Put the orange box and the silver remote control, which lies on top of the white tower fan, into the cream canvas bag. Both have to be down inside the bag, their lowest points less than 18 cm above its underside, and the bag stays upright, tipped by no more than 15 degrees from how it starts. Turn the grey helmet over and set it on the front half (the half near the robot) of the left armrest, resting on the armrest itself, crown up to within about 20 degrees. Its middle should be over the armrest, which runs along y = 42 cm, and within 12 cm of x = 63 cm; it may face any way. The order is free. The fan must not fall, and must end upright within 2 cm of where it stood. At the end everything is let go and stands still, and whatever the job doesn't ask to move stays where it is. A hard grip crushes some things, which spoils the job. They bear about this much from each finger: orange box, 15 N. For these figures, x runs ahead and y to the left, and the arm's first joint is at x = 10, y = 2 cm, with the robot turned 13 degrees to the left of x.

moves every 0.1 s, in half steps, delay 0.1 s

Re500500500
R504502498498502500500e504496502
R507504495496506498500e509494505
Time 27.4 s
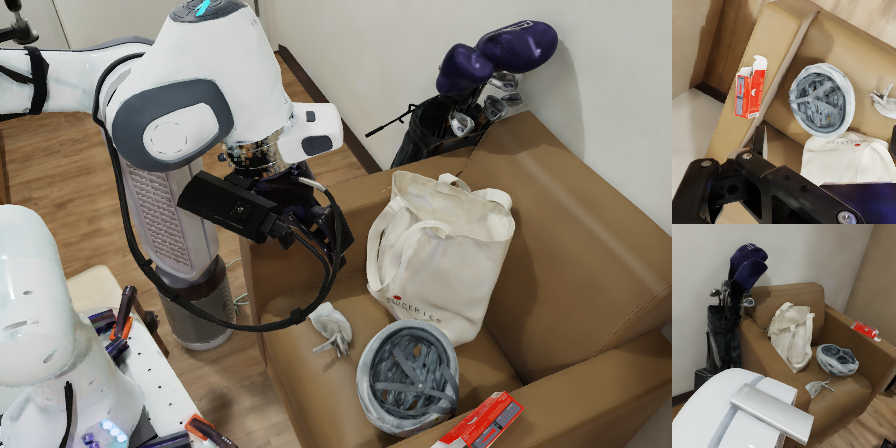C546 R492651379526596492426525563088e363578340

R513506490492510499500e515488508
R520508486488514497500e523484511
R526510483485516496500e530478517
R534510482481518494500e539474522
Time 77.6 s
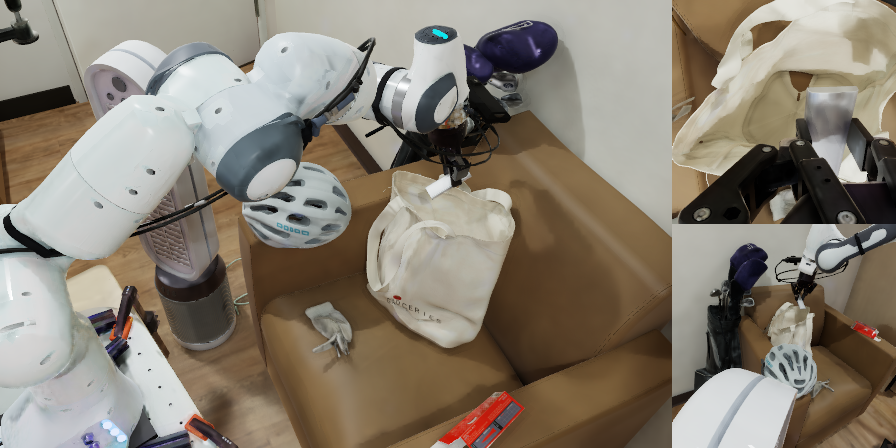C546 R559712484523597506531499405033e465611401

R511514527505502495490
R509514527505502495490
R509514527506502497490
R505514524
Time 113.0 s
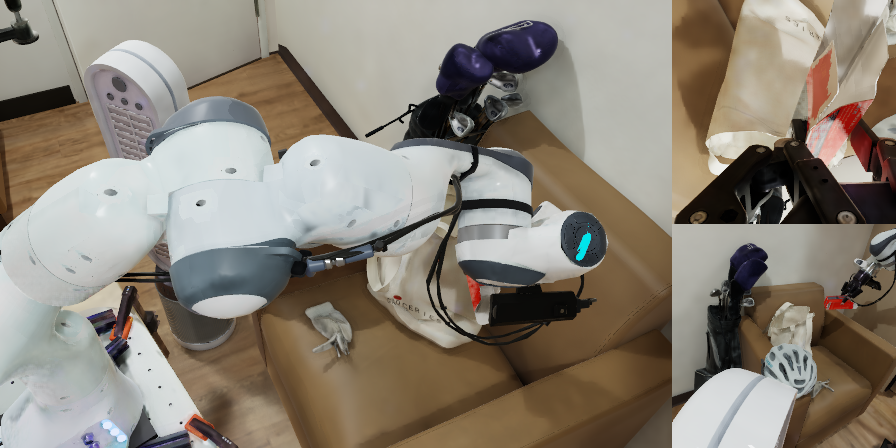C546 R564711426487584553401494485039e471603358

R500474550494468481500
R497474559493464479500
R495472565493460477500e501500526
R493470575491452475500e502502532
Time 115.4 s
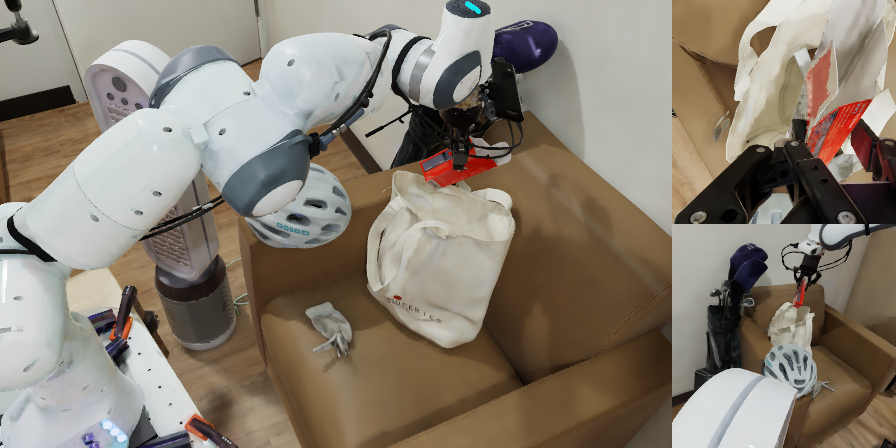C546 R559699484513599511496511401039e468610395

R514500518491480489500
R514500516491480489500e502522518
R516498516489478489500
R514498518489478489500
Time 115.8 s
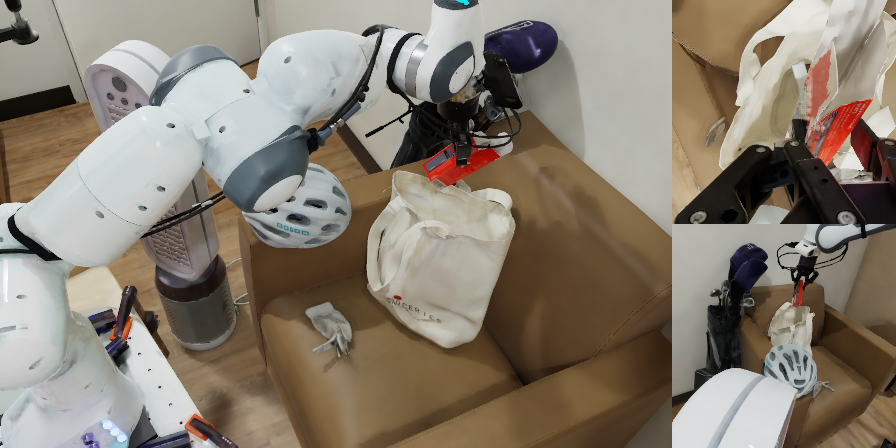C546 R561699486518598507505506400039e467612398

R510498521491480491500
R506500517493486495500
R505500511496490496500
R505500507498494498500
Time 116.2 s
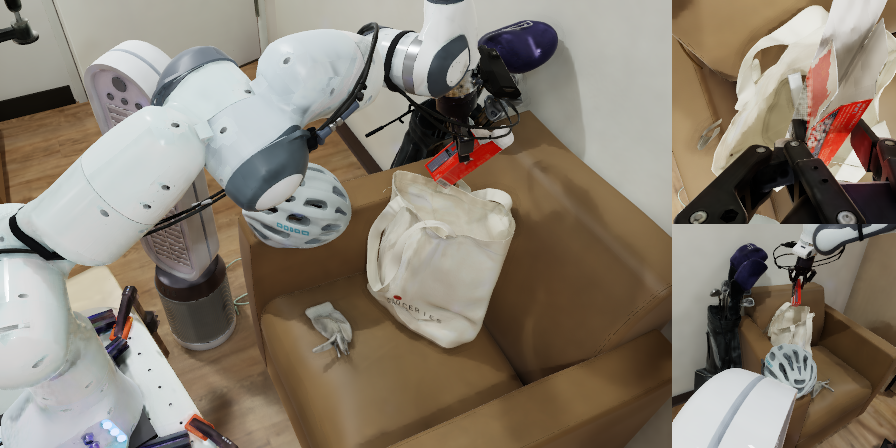C546 R562699488522597504512502401039e467613400

R506500503
R504500504
R504500504
R502502504
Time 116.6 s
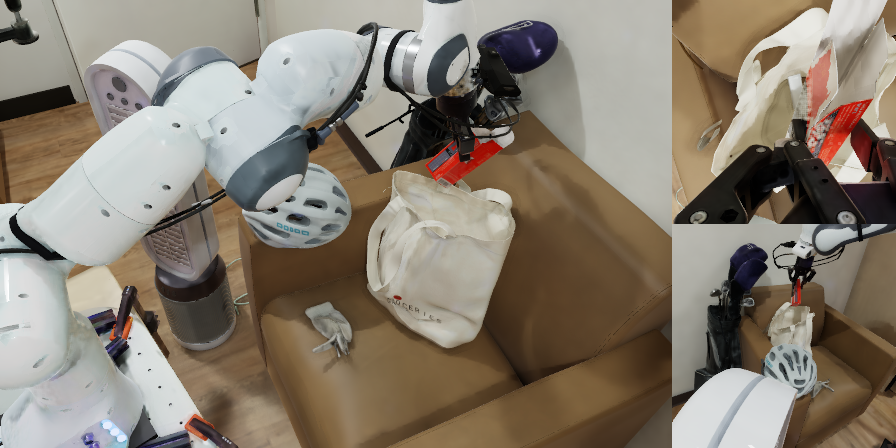C546 R562698488523597504514501401039e467613401

hold
hold
hold
hold
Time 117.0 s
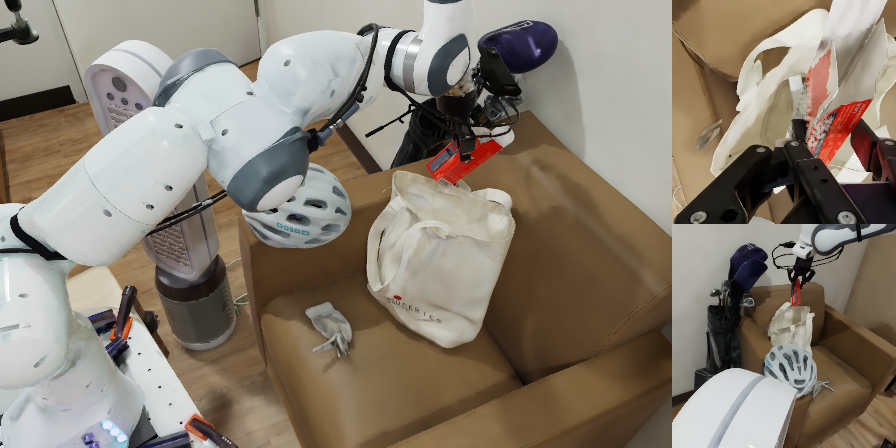C546 R562699489523597504515501401039e467614401

hold
hold
R502528502
R504558504498500502500
R505586507
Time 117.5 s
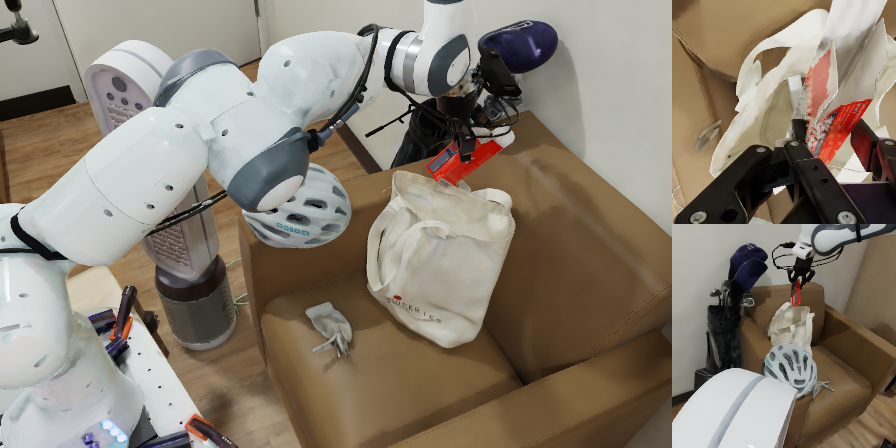C546 R563700489523597504515500401039e467615402

R507576511
R510580513
R512580517504498498500
R512586517
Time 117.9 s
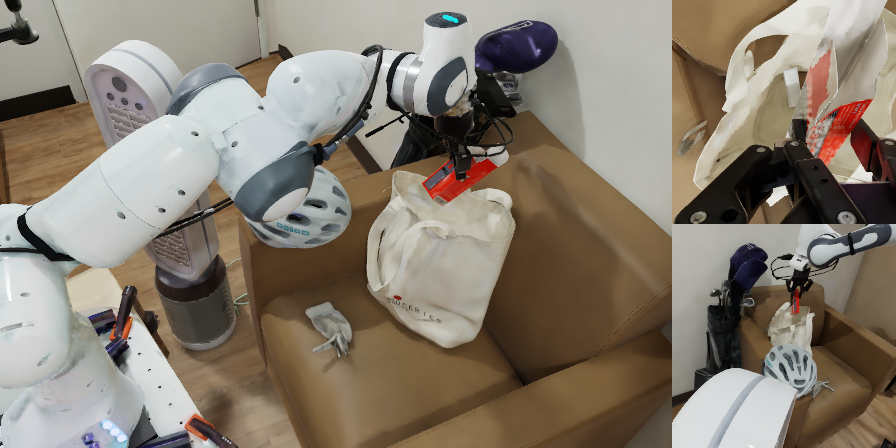C546 R562712488521598501515498401039e468622404

R512570517
R510572515505500495500
R508576513505500495500
R505584511505502495500
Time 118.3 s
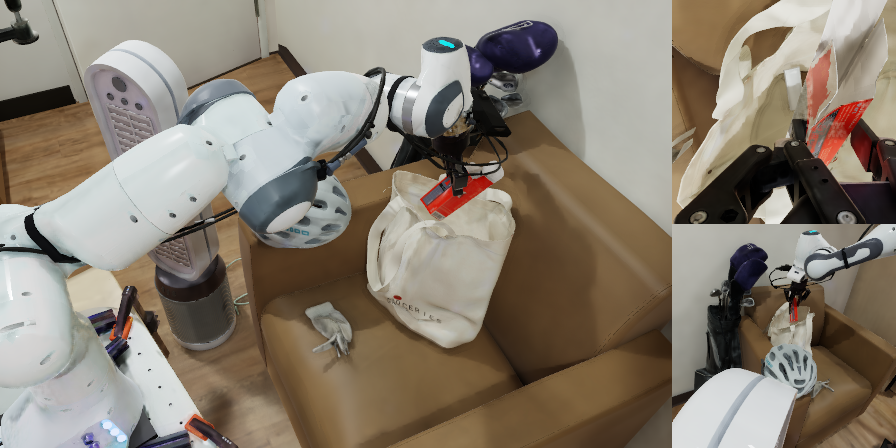C546 R562724489521598501516497401039e469629406

R505570511505502495500
R505574511505504495500
R506578513507504493500
R506586513507504493500
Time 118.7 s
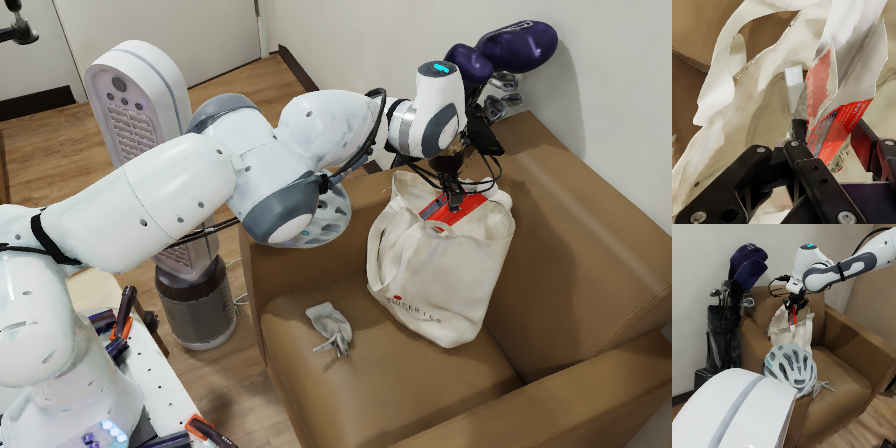C546 R562735489521598500518497402039e470635407

R506566513507504493500
R507570511507506493500
R507568511507506493500
R507570511507506491500
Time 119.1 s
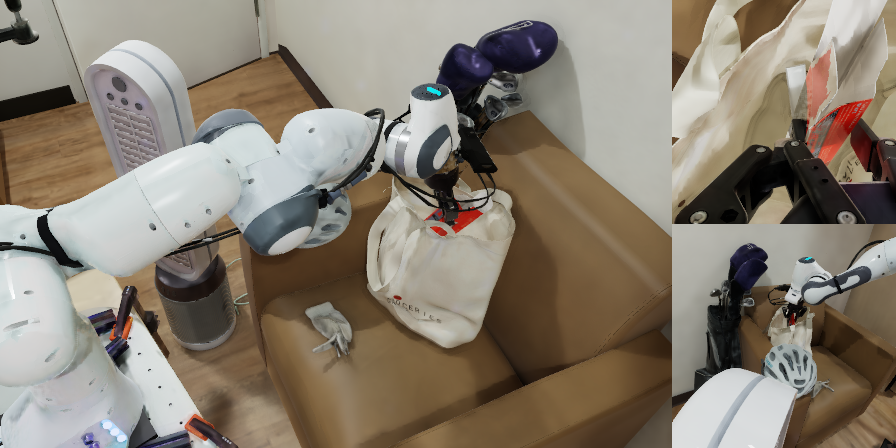C546 R561748489523597501518496402039e469643408

R508552513507506493500
R508548513507506493500
R510540513509506493500
R509536511509504493500
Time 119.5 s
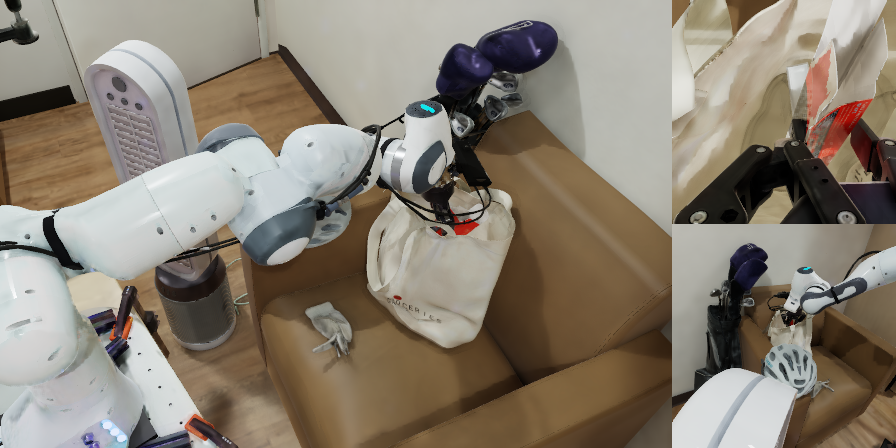C546 R561757489524597501518496402039e469650410

R509532511507504493500
R509528509507506495500
R507524511507506495500
R507522511507506495500
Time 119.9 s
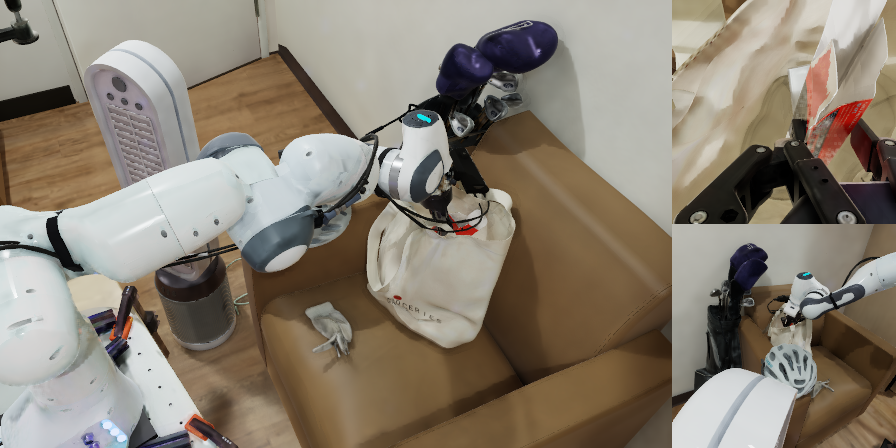C546 R561762489526597501518496402039e468654410

R507520511507506495500
R507520509507504495500
R507516509507504495500
R507512509507504495500
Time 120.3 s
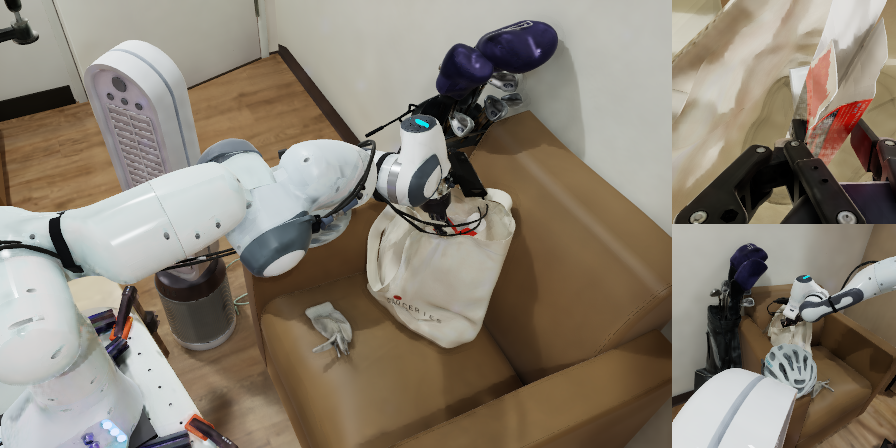C546 R561764489526596501518496402039e467658411

R507506509507504495500
R507504509508506497500
R505502507508506497500
R505502507506506497500
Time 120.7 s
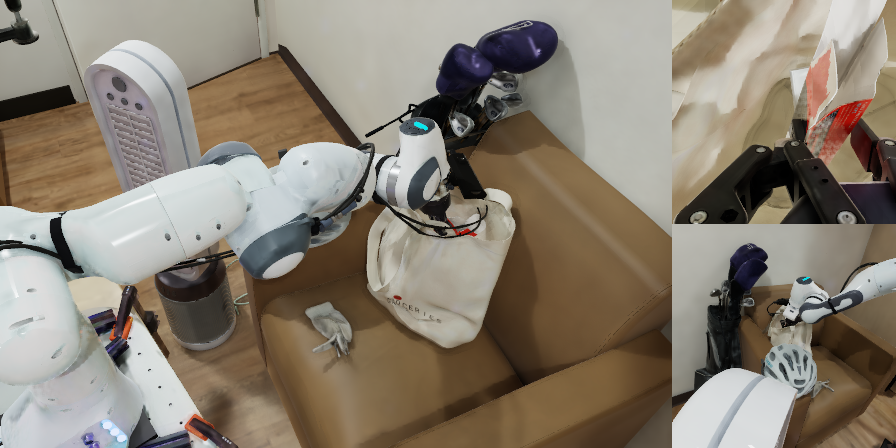C546 R561765489527596502518497402039e467659411

R503502506506504497500
R502502504
hold
hold
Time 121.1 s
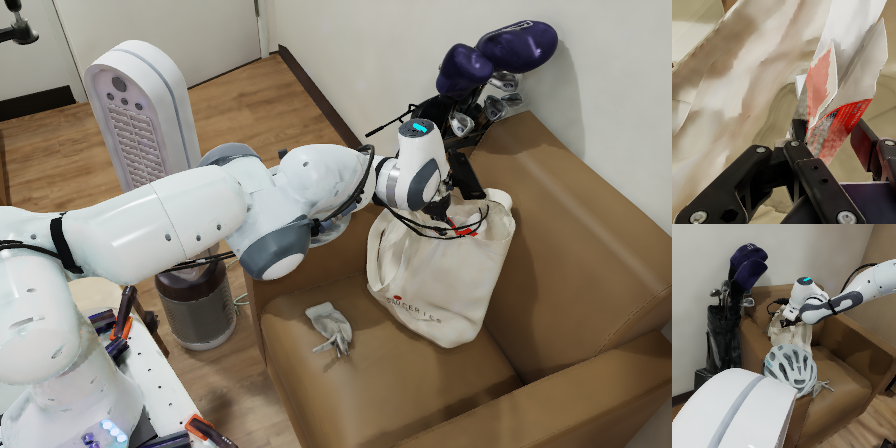C546 R562765490529596504516499401039e467659411

hold
hold
R498500498500500502511
R498500498500500502511
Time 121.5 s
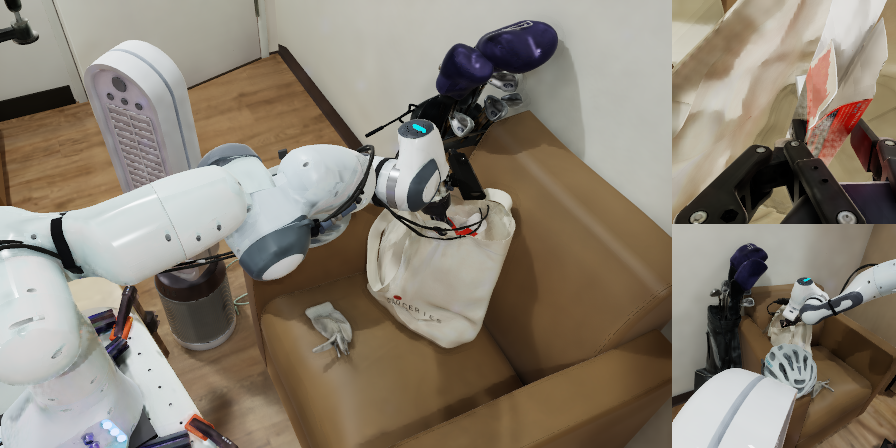C546 R562766491529596504516499401040e467660411

R498500498500500502509
hold
hold
hold
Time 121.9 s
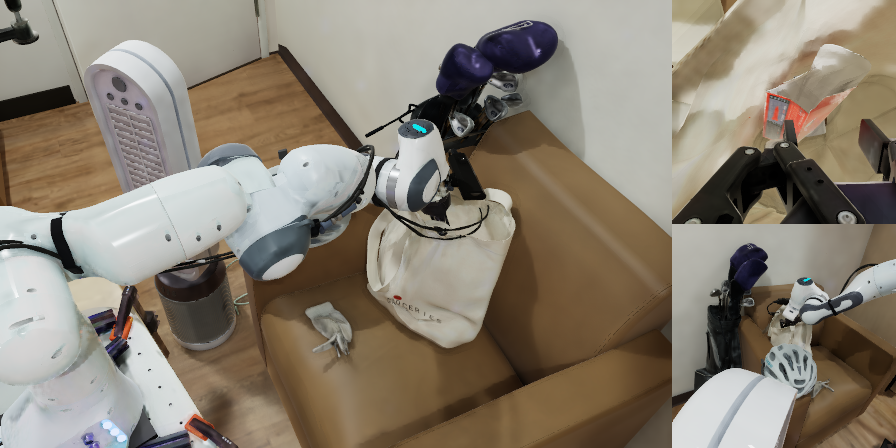C546 R562766490529596504516499401050e467660411

hold
hold
hold
hold
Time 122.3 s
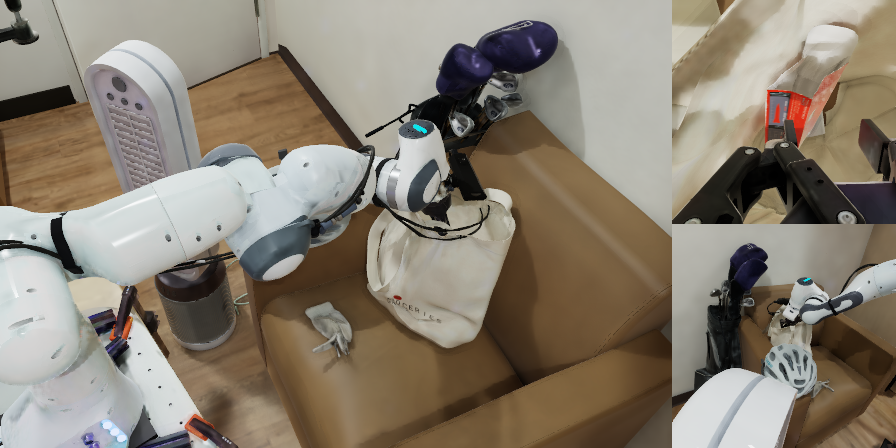C546 R562766490529596504515499401050e467659410

R498458500498500504500
R498418498499500506500
R500380496497500510500
R497354488495500513500
R490346485493500513500
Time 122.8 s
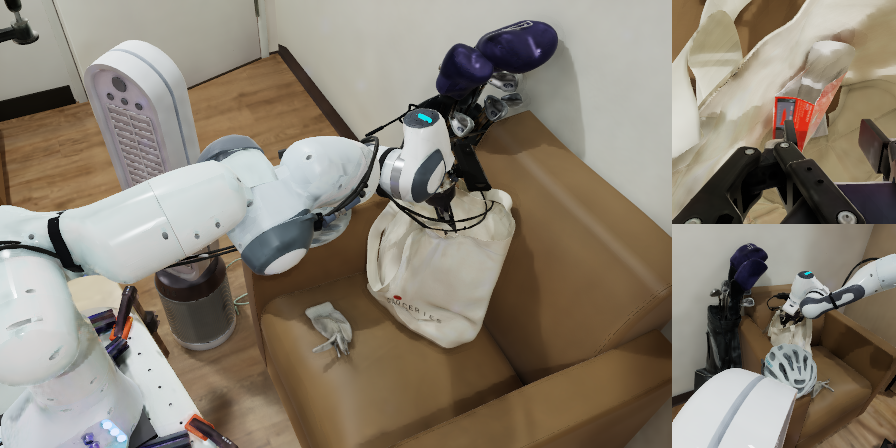C546 R564756492528596506514502401050e468653410

R484350484493498513500
R478356480493496511500
R476362481493496509500
R477364478493496509500
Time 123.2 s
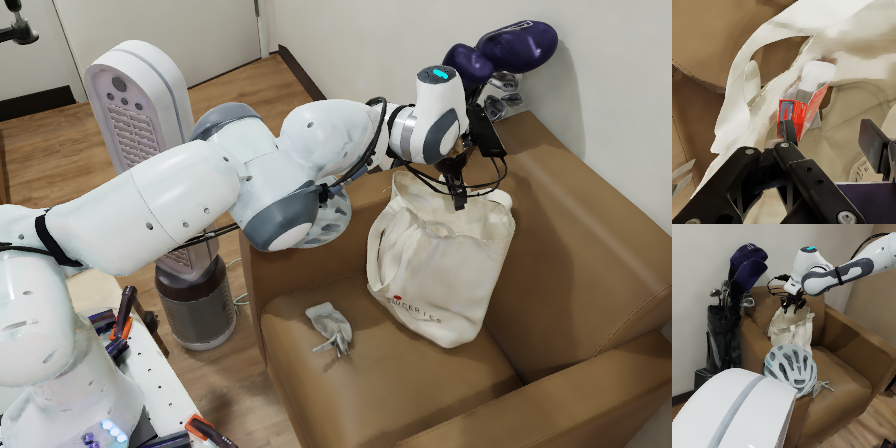C546 R565734492525597505514502401050e470638407

R477364478493498509500
R480404480495498507500
R482444482495498507500e500454480
R482482482495496507500e502476484
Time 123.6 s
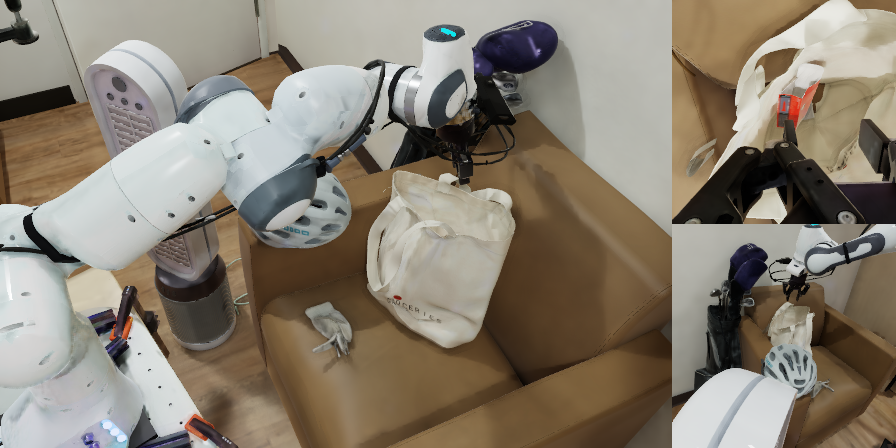C546 R565715492524597505513501401050e469627405

R486500484495496505500
R492504485494496503500
R496500486
R497494490
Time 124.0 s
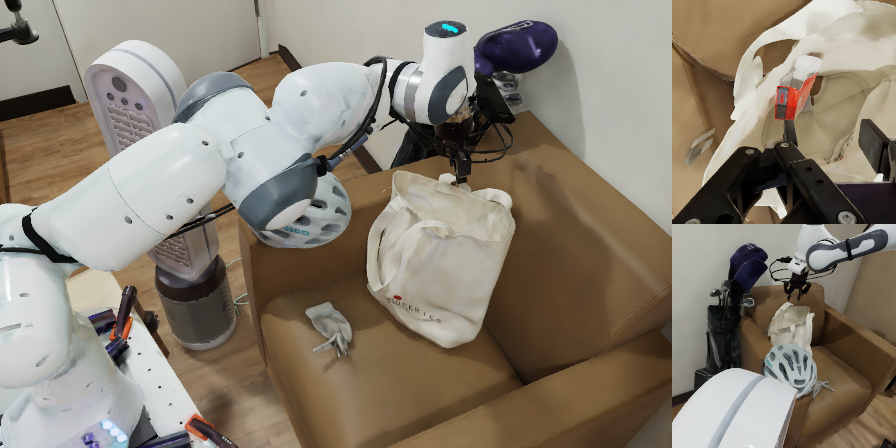C546 R563715491521598504514501401050e469625404

R499492494
R500492496
R500494496
R500496498
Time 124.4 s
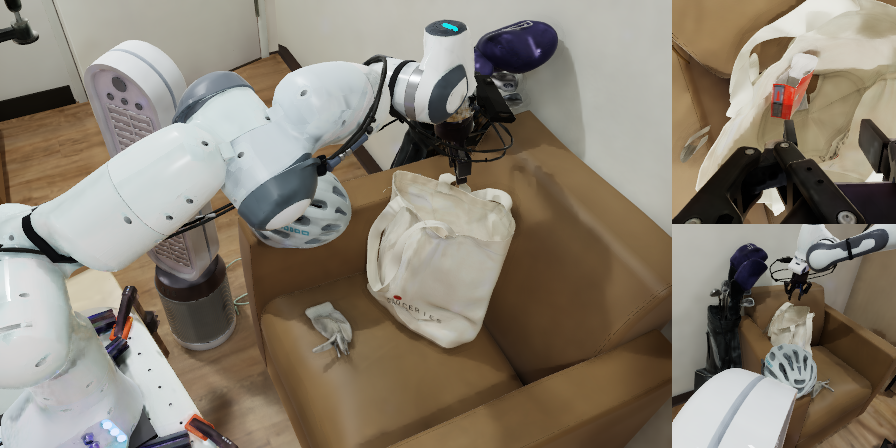C546 R563715490521598503515500401050e469625404

hold
hold
hold
hold
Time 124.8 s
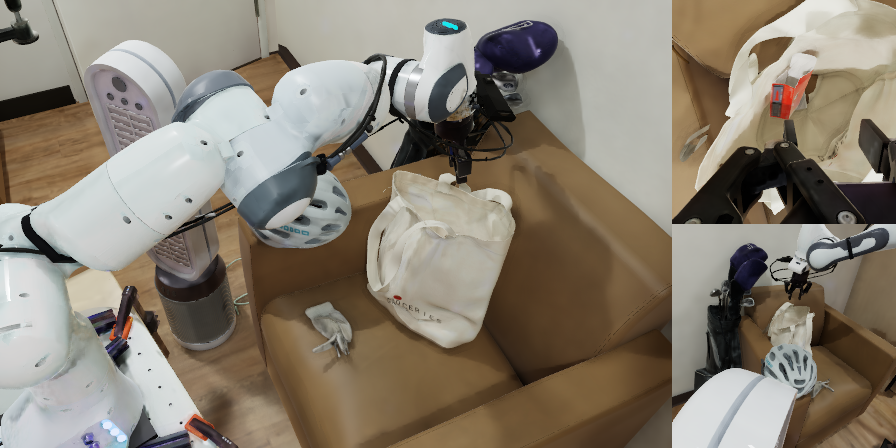C546 R563714490521598502515499401050e469624403

hold
hold
hold
hold
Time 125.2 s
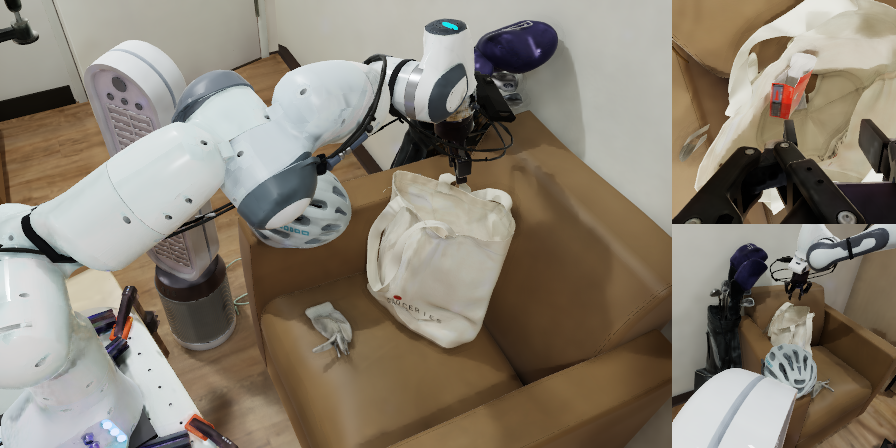C546 R563714490521598502515499401050e469624403

hold
hold
hold
hold
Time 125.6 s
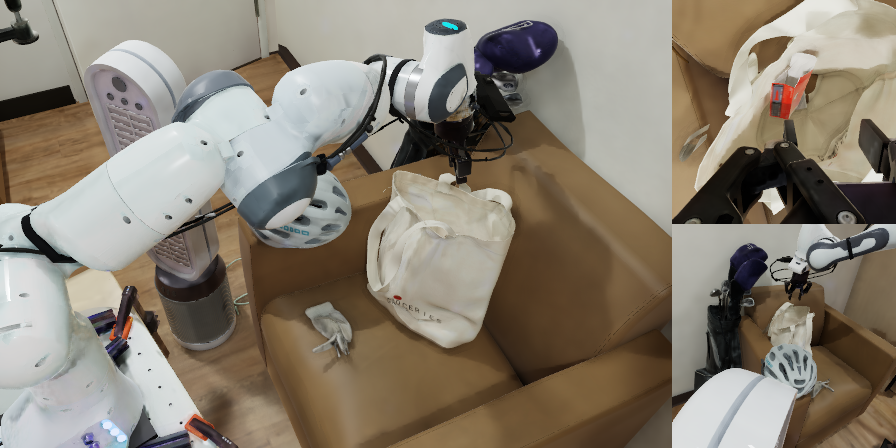C546 R563714490521598502515499401050e469624403

hold
hold
hold
hold
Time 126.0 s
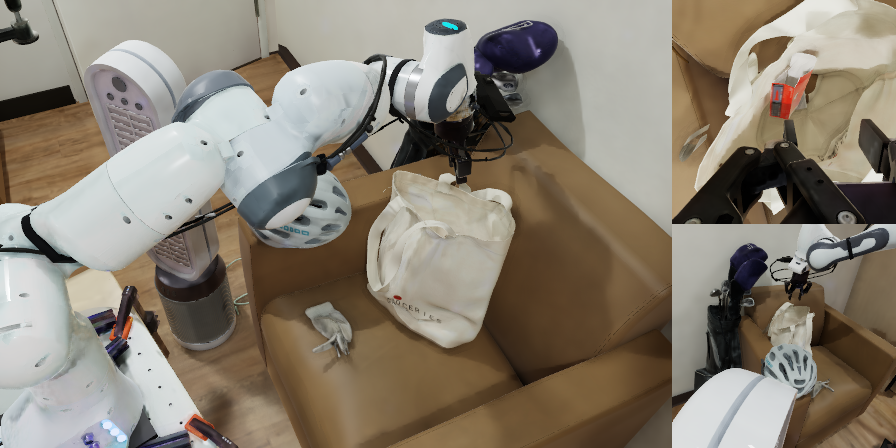C546 R563714490521598502515499401050e469624403

done
